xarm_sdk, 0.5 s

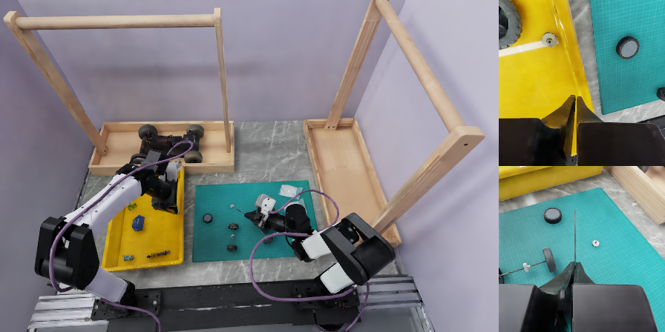R 249 -72 85, 48 86 -16, 88 -46 11, 1. L 275 174 102, 21 -24 -95, -14 -97 21, 3. Camera -156 -49 972, 57 -3 -82, -5 -100 1
right.set_servo_cartesian([249.5, -71.6, 85.1, 144.9, -78.5, 96.7])
right.set_gripper_position(10)
left.set_servo_cartesian([275.4, 173.9, 102.2, 167.5, -13.8, -5.2])
left.set_gripper_position(28)

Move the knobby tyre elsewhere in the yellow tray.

right.set_servo_cartesian([249.5, -71.6, 85.2, 144.5, -78.5, 97.0])
right.set_gripper_position(0)
left.set_servo_cartesian([303.1, 198.4, 96.6, 171.5, -13.7, -5.0])
left.set_gripper_position(798)
